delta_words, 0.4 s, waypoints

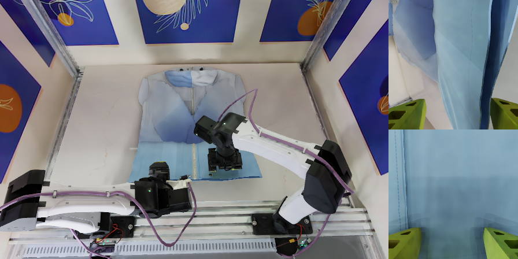R 96 749 288, 6 100 -5, 100 -6 4, 51. L -117 746 264, -2 68 74, 3 74 -68, 53. Camera 857, -1 86 51, 100 1 0

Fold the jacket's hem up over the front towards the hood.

R left 6 up 36 away 18 tipaway 5 tipleft 3 open 4 L left 1 up 7 away 5 tipaway 0 close 1
